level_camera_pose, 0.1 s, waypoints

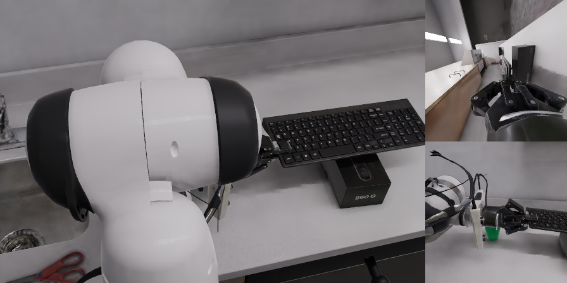R 153 722 664, 96 2 27, -6 99 12, 11. Camera 874, 1 72 69, 100 -1 0
R538680416596502527494599512011

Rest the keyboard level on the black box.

R543687414596505529491599513000
